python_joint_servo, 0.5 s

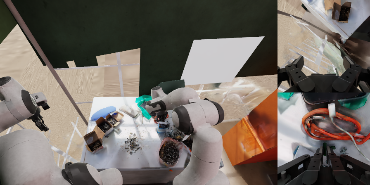R joints 6 29 6 -118 -14 124 -57, 481 -175 30, -34 -23 -91, 56 -83 0, 7. L joints 21 -25 21 -128 9 104 43, 300 549 388, 0 0 -100, -77 -64 0, 85. Camera -90 60 1120, 63 -3 -77, -3 -100 2
right.servo_j([0.098, 0.507, 0.100, -2.066, -0.253, 2.158, -1.002])
right.gripper.move(0.007)
left.servo_j([0.375, -0.436, 0.364, -2.237, 0.155, 1.818, 0.758])
left.gripper.move(0.085)

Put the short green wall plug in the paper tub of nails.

right.servo_j([0.085, 0.226, 0.119, -2.068, -0.182, 1.907, -1.076])
right.gripper.move(0.000)
